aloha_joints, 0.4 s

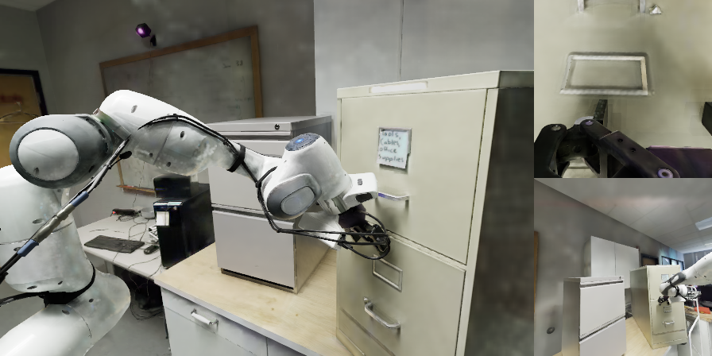R joints -73 -4 35 -124 14 155 -17, 527 -396 385, 49 -29 -82, 51 86 1, 83. Camera -165 -571 738, 80 55 -24, 56 -83 -5
[-1.268, -0.073, 0.610, -2.172, 0.245, 2.707, -0.304, 1.00]

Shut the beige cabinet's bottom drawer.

[-1.265, -0.055, 0.616, -2.143, 0.237, 2.753, -0.298, 1.00]
